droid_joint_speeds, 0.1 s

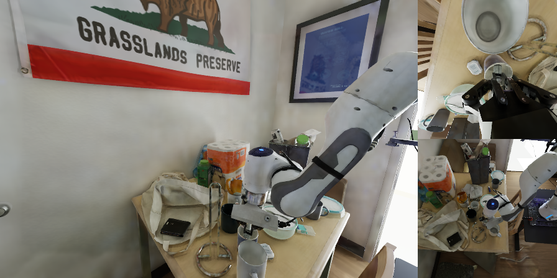R joints 11 23 4 -124 -23 152 90, 573 139 97, 14 -11 -98, 84 54 6, 22. Camera 262 582 563, 77 -60 -20, -61 -79 2

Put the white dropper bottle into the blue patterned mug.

[0.02, 0.07, -0.02, 0.01, -0.03, 0.05, 0.04, 1.00]
